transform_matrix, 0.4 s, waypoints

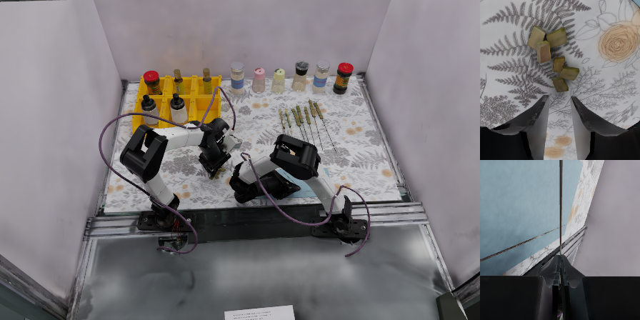R 138 -154 46, 53 -73 -43, 27 -34 90, 1. L 199 160 40, 18 -19 -97, -75 -66 -1, 24. Camera -593 17 1155, 61 3 -79, 4 -100 0
right matrix: 0.804 0.267 0.531 0.138 0.594 -0.338 -0.730 -0.154 -0.015 0.903 -0.430 0.046; gripper: 0.001
left matrix: 0.638 -0.750 0.175 0.199 -0.725 -0.662 -0.189 0.160 0.258 -0.006 -0.966 0.040; gripper: 0.024

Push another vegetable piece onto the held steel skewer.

right gripper: 0.000
left matrix: 0.633 -0.753 0.178 0.203 -0.726 -0.658 -0.199 0.156 0.267 -0.003 -0.964 0.022; gripper: 0.025
